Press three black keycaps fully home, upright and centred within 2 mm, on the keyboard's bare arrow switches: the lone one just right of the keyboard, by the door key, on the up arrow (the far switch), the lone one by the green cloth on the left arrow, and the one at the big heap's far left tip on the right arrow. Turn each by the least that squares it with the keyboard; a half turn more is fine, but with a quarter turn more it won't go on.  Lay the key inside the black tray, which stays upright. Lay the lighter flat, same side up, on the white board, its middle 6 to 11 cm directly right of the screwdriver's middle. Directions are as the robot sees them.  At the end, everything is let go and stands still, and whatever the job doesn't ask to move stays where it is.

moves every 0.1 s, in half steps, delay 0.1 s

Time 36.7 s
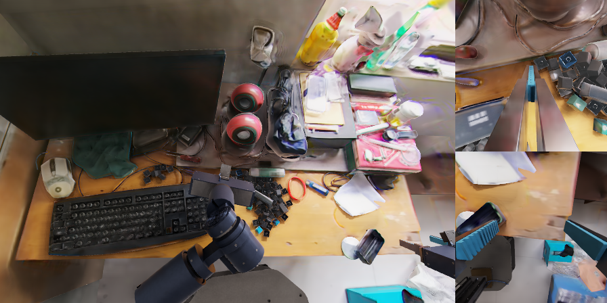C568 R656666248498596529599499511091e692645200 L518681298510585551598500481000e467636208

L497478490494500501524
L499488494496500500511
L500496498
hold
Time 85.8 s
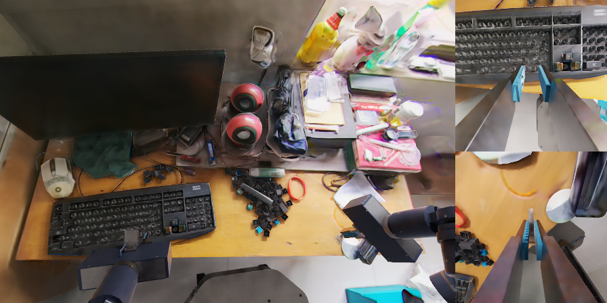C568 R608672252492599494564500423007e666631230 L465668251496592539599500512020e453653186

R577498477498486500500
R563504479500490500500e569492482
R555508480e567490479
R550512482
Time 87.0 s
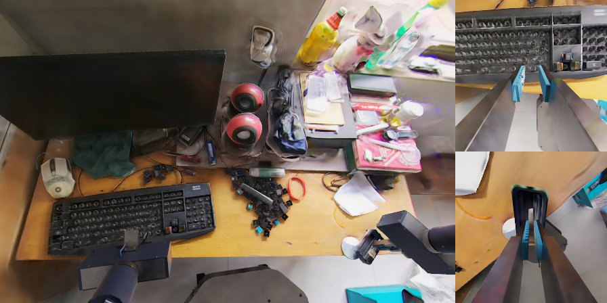C568 R631674244493599492571499430007e688631222 L465668251496592539599500512020e453653186

R502506504
R501514508500504500500
R499516506
R500516504
R500518502
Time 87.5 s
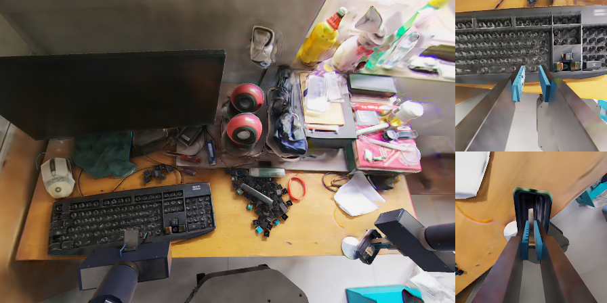C568 R630676246492599492570500429007e688631221 L465668251496592539599500512020e453653186

R500518500
R500514500
R500514500
R500516500
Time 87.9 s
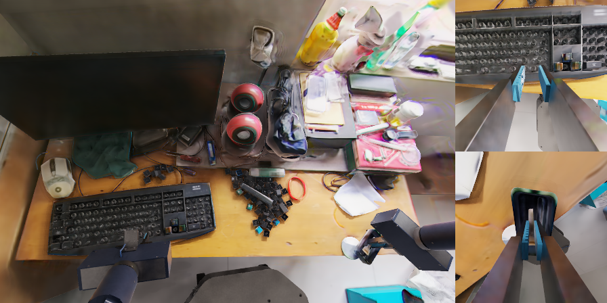C568 R630680246492599492570500429007e689632220 L465668251496592539599500512020e453653186

R502514500
R500512500
R500508500
hold
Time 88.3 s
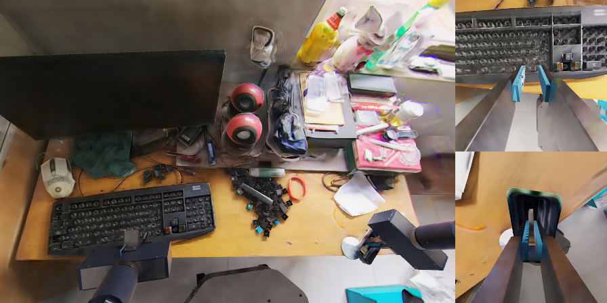C568 R631683246492599492570500429007e689633219 L465668251496592539599500512020e453653186

hold
hold
R500500500500502500506
R500500500500502500506
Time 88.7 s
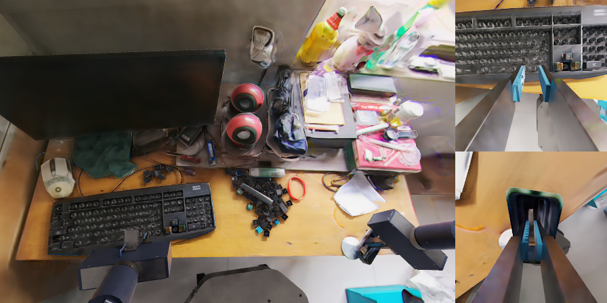C568 R631683246492599492570500429008e689633218 L465668251496592539599500512020e453653186

R500498500
R500496500
R500484500
R500472500
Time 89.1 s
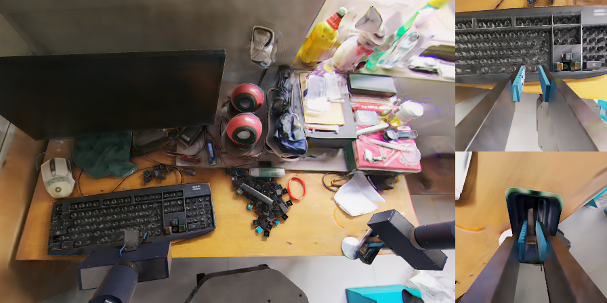C568 R631682246492599492570500429012e689633219 L465668251496592539599500512020e453653186

R500458500
R500448498
R505442493500500500528
R512442487500500500528
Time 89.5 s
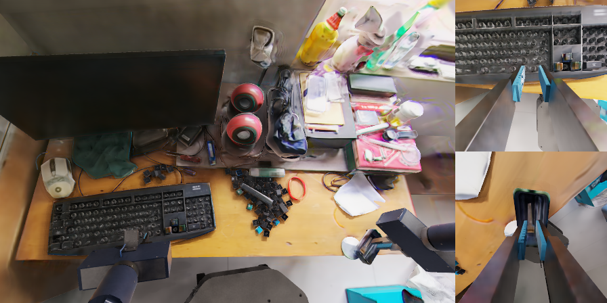C568 R631673245492599492570499428021e688630222 L465668251496592539599500512020e453653186

R512448485500500500510
R512456485e520464516
R509470489e525464513
R509478493
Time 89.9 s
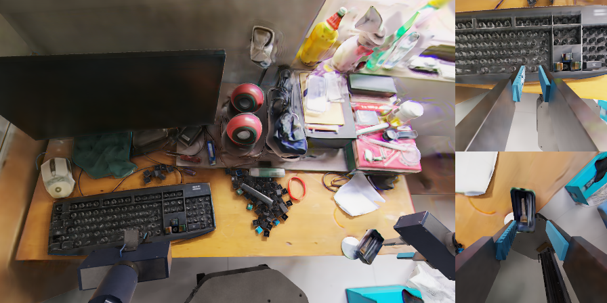C568 R633663242492599491570499428040e690625226 L465668251496592539599500512020e453653186

R504490496
hold
hold
hold
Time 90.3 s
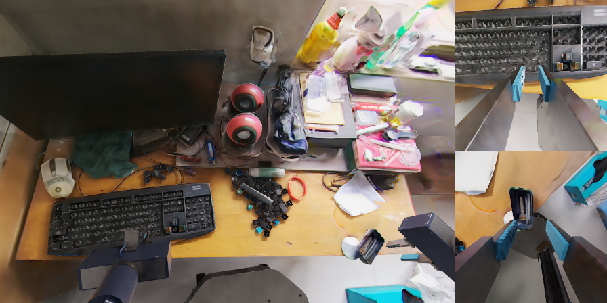C568 R634661241492599491570499429040e691623227 L465668251496592539599500512020e453653186

hold
hold
hold
hold
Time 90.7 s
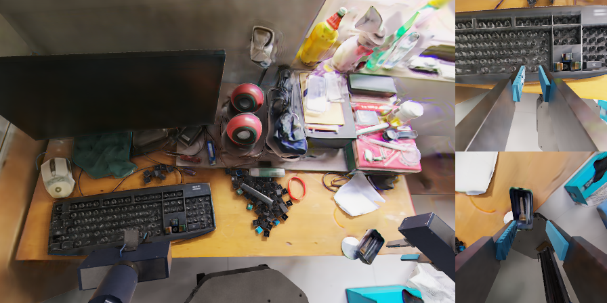C568 R634661241492599491570499428040e691623227 L465668251496592539599500512020e453653186

hold
hold
hold
hold
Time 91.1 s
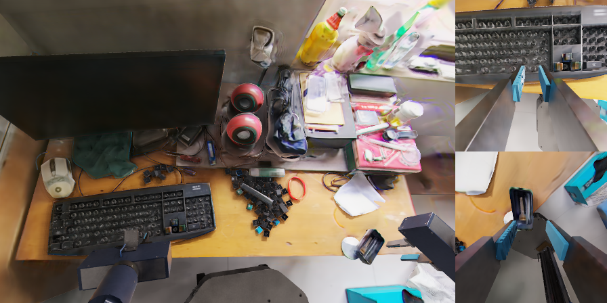C568 R634661241492599491570499428040e691623227 L465668251496592539599500512020e453653186

hold
hold
hold
hold
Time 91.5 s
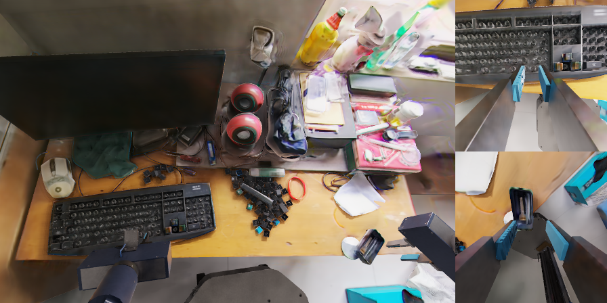C568 R634661241492599491570499428040e691623227 L465668251496592539599500512020e453653186

done
